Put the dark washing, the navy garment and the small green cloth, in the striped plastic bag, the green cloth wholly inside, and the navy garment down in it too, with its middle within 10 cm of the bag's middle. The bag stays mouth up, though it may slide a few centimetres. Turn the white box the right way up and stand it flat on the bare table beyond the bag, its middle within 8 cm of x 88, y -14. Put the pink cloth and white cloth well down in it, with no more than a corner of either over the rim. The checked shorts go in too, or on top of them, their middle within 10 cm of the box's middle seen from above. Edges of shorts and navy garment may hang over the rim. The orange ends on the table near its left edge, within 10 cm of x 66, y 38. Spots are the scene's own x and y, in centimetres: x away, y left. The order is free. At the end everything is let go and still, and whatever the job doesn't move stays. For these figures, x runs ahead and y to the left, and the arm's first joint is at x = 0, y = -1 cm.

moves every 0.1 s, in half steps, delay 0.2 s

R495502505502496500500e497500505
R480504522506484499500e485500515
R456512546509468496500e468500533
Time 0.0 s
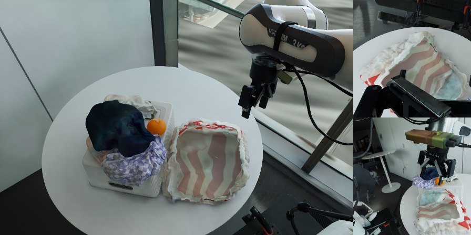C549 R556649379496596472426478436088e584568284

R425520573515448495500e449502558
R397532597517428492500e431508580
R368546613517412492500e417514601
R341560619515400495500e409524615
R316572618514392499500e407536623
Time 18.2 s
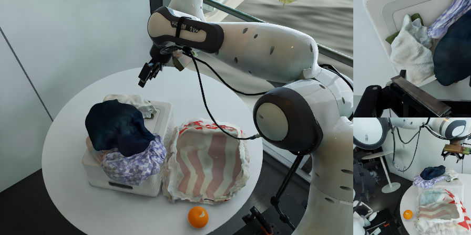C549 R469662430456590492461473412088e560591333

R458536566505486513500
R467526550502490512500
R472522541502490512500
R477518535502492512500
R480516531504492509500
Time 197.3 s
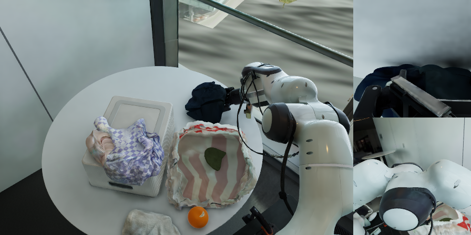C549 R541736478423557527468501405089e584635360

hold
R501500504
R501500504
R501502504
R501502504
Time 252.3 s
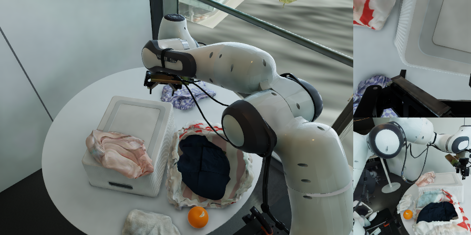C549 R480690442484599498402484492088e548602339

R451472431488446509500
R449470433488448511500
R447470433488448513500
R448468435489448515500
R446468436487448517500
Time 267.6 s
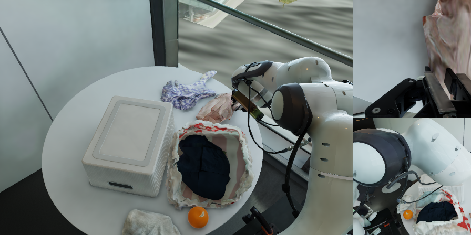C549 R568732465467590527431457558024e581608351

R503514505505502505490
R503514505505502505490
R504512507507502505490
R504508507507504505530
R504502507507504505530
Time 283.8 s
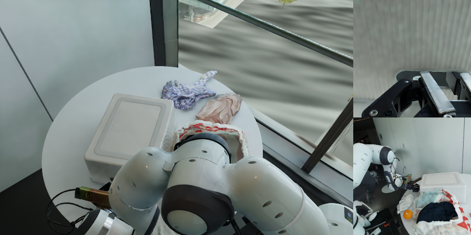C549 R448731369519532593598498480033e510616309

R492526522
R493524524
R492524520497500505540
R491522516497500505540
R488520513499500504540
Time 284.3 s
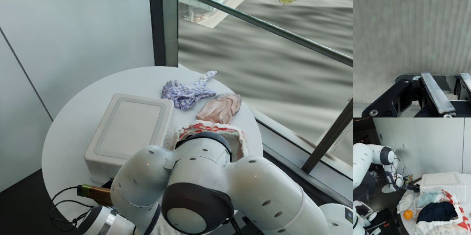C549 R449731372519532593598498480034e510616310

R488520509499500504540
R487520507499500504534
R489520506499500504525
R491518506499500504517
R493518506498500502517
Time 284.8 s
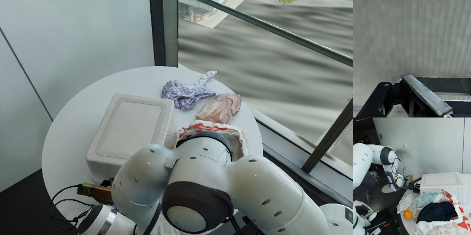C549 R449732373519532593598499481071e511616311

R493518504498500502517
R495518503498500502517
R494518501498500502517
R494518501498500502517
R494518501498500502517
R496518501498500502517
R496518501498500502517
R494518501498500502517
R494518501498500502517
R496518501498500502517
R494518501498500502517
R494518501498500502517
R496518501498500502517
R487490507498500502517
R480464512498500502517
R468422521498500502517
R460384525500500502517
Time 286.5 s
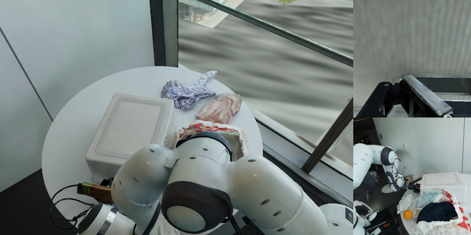C549 R448732373519532593598499480071e511616311

R457352527500500502517
R459334527500500500517
R466328525496500501517
R475332526494502501517
R484338530490500500517
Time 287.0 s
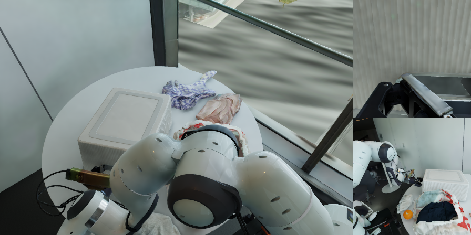C549 R440715380518532593598500481071e514610312

R489342535486500501517
R493346536480500502517
R497346535476500503517
R499354527468500505517
R503362516460498504517
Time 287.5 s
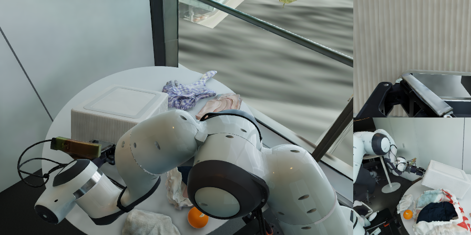C549 R436687389518541590598501480071e524598312

R505374503454498505517
R505382495450496506517
R505398493449496509517
R504412491447494509517
R503430493447494509517
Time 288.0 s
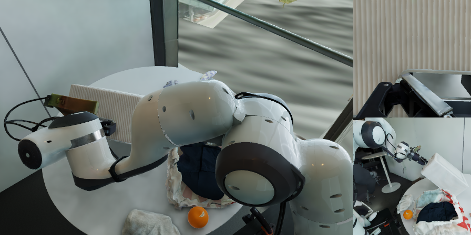C549 R436669393517562577598501478071e534589313

R501442494447494509517
R496454493445492509517
R494462491445492509517
R493470487443494510517
R490476484441494510517
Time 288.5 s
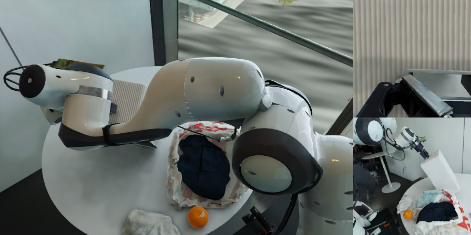C549 R438657395511584554598502478071e540587315

R486478480441494510517
R481478479439494511517
R479472478439494513517
R478464480439494513517
R478466482455494511517
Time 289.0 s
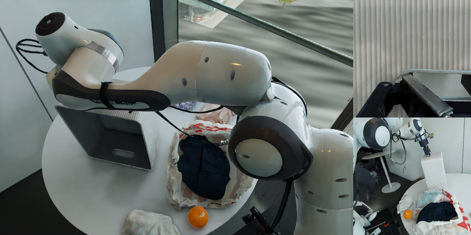C549 R439654395505598520597499478071e540592323

R479468486471494510517
R478474484483494508517
R481474477489494506517
R482472473493496504517
R486472472493496504517
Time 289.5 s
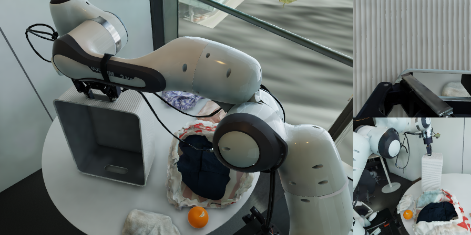C549 R438653396502600504598499478071e536600329

R489474478495496503517
R495484487496496503517
R500494498498498502517
R505502503500500500517
R505506505500500500517
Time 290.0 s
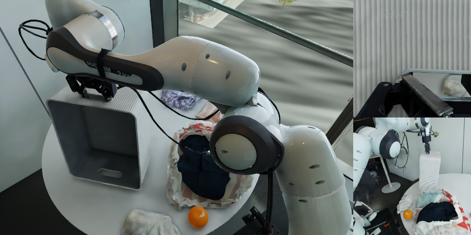C549 R436649393500600501598500480071e534601329

R505506503500500500517
R505504503500500500517
R504502501502520500517
R502502500502540500517
R500500498502576500517
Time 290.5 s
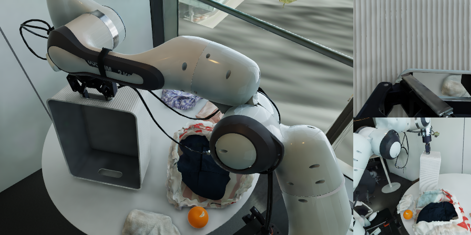C549 R436650393500600500598500480071e534601329

R500500498502604500517
R500500498502624500517
R498496500504632499517
R498492500506636499517
R500490500506636499517
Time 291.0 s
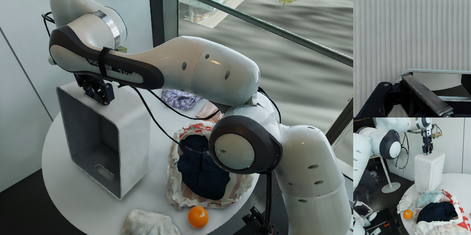C549 R437651393500600498575499434071e534601329

R500488500506636499517
R502490500506638499517
R504492499505638497517
R505494497505638497517
R505494497505638497517
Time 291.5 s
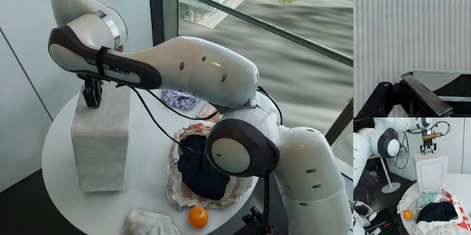C549 R436651393499600498501498400071e533601328

R505494497505638497517
R507494496505638497517
R509496496505638497517
R509496496505638497517
R509496496504638497517
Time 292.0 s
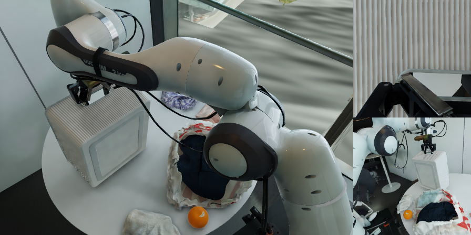C549 R435650393499600498425498434071e533599326

R509496496504638497517
R509496496504638497517
R509496496504618497517
R507496496504598497517
R510502500519564492517
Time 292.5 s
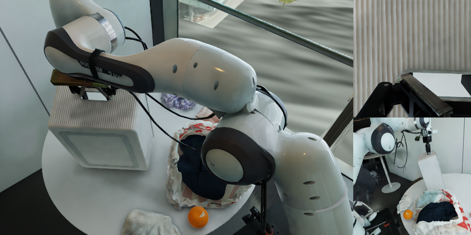C549 R435650393499600499401499512071e532598324

R511506504534538487517e498462449
R513512505545520480517e497456437
R517514505552512475517
R518518496554508473517
R519522492556506472517
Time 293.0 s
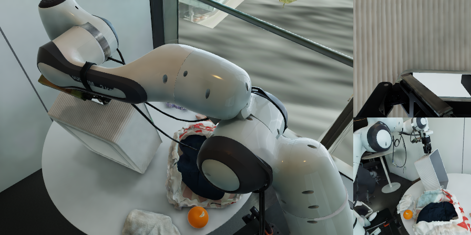C549 R434653394506599514410500543071e530596318

R508532472552504475517
R499538455550502477517
R489534437543502481517
R483528426536500484517
R490522443526500488517
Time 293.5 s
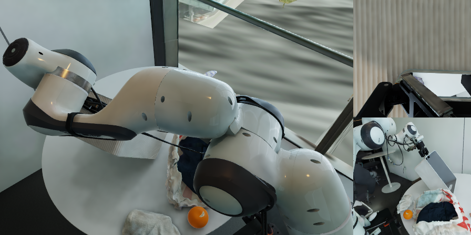C549 R431659388521590540411501545071e526594309

R488520443525502491517
R486522442523502491517
R488518449521504492517
R482526442524504489517
R477532439526504488517
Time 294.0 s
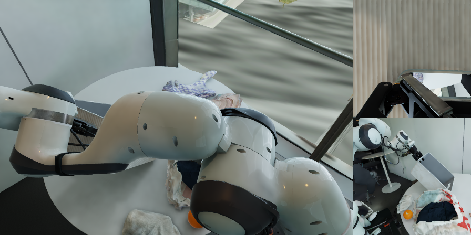C549 R427663377524584549410500544071e523594303

R480530451524502489517
R475538450526502488517
R473546448528502488517
R478538462525504491517
R476550462527504490517
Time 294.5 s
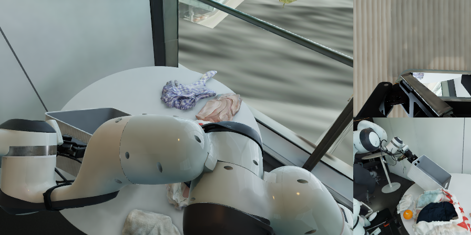C549 R423669365529577557410501544071e518597297

R474558463527504490517
R478574472530504488517
R479590480532504487517
R489598508532504487517
R497600535530504488517
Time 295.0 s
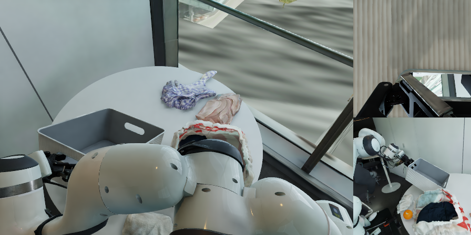C549 R419678356533568565410501544071e512604292

R501576545525504491517
R508566558521504492517
R509558565521504494517
R507544556517502494517
R509550563517500494517
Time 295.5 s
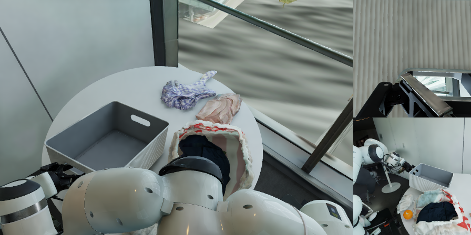C549 R420695361540557572412501548071e505616291

R510556567517500494517
R507550562517498494517
R510552569517498494517
R510554576517498494517
R508546570515498495517
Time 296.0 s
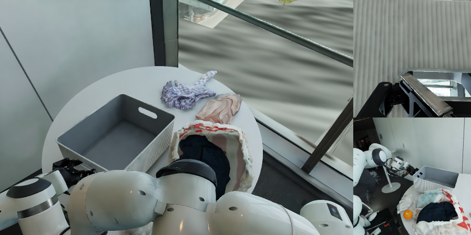C549 R424704371544551574413501550071e502624294

R510542580515498495517
R512540585515496495517
R510534580515496495517
R510528578513494495517
R506522570513494495517
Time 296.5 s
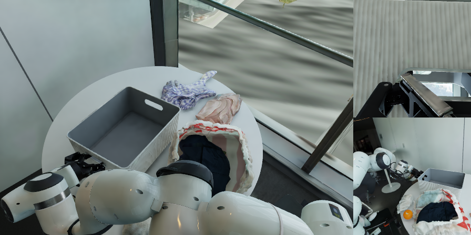C549 R428710382546546576414501551071e501630298

R503516563511494496517
R501512555511494496517
R497510546509492496517
R493508536509492496517
R492510528509492496517
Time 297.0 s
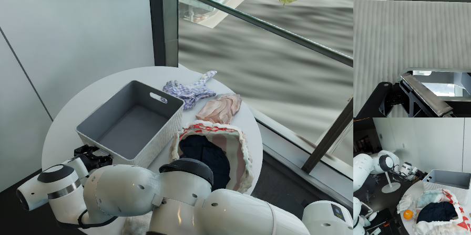C549 R431714393548542577415501552071e501635302

R488512523511492496517
R488516521511492496517
R488520521513492495517
R490520520513492495517
R490516519511492496517
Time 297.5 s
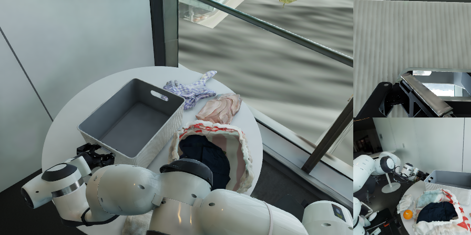C549 R432716396548541578415501552071e501638303

R489510515511494496517
R490506510509494496517
R490506510510494498469
R489506508508494498469
R489506508508494498469
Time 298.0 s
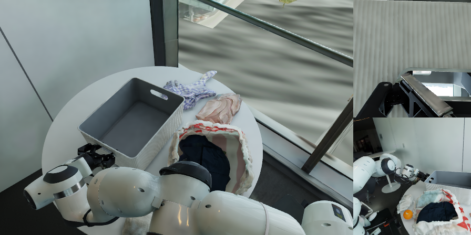C549 R432718397548539579414501552071e501641303

R491506508508494498490
R495508503506496499475
R496508499502498500484
R497506496500498500493
R499506494
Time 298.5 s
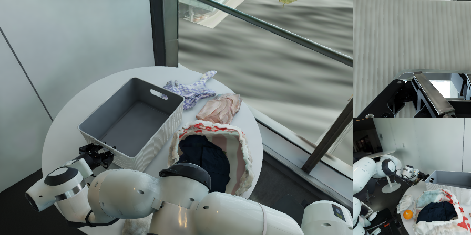C549 R431718399546535582413500549043e501643303

R501506494
R501506494
R501506494
R501506494
R501506494
R501506494
R501506494
R503506493
R503506495
R503506495
R503506495
R503506495
R503506495
R503506493
R493498477
R483488459
R474478442
R469470431
R476436435496504499500
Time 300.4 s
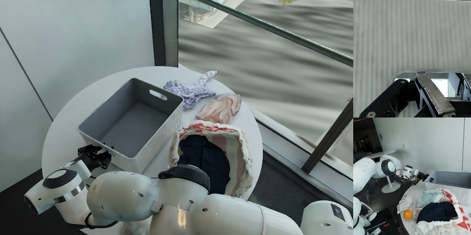C549 R429718397545534583412499548040e500643302

R485404448496506499500
R517374462489506498506
R545354470483506497506
R579376467473502497516
R603406456465500497511
